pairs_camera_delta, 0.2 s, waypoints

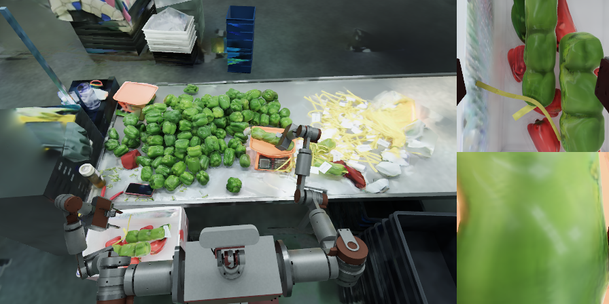R 320 -72 1512, -15 11 98, 47 -86 17, 84. L -574 355 1267, 46 47 75, 7 82 -56, 72. Camera 1368, -3 -57 -82

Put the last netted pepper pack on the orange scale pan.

R: position x=-2 y=-3 z=-10 grip=+1 | L: position x=+0 y=+0 z=+0 rotation rx=+0.1 ry=+0.0 rz=+0.0 grip=-1
